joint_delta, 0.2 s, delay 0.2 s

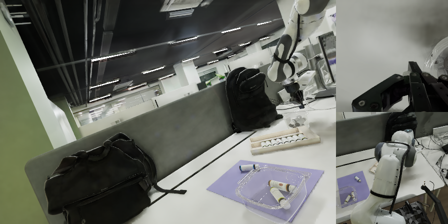R joints -37 48 -2 -84 -10 138 -32, 564 -488 100, -1 -19 -98, 0 98 -19, 0. Camera 63 607 411, 88 -46 -6, -45 -81 -37

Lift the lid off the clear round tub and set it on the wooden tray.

R513517486502486532518499
